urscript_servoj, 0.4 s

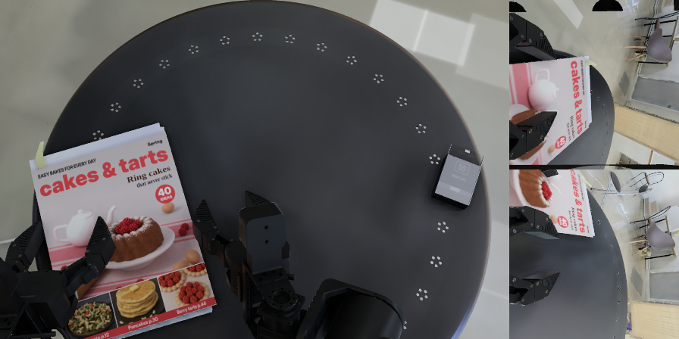R joints -37 -31 78 -109 -72 15 -44, 423 99 34, 61 50 -61, 50 -84 -19, 61. L joints 45 51 -13 -126 53 -15 43, 339 312 18, 83 15 -54, 29 -94 19, 92. Camera 197 -8 941, 30 9 -95, 27 -96 0
servoj([-0.6473, -0.5390, 1.3575, -1.9010, -1.2644, 0.2608, -0.7625]) # right
rq_move(112) # right
servoj([0.7813, 0.8953, -0.2340, -2.1944, 0.9294, -0.2565, 0.7487]) # left
rq_move(38) # left

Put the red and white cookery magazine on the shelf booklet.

servoj([-0.6013, -0.6327, 1.2657, -1.9312, -1.3735, 0.1866, -0.8015]) # right
rq_move(113) # right
servoj([0.7726, 0.8893, -0.2392, -2.1819, 0.9299, -0.2560, 0.7462]) # left
rq_move(37) # left
